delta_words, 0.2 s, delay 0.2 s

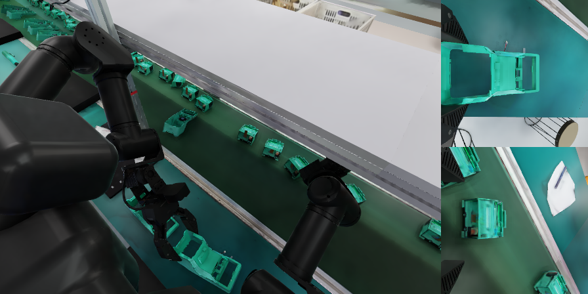R 417 702 349, 59 79 15, 25 0 -97, 103. L -96 687 175, 45 75 -48, -46 -27 -85, 79. Camera 764, 0 78 62, 100 0 0

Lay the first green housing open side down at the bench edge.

R right 0 tipaway 0 close 1 L left 17 down 41 away 21 tipaway 17 cw 13 tipright 4 close 41
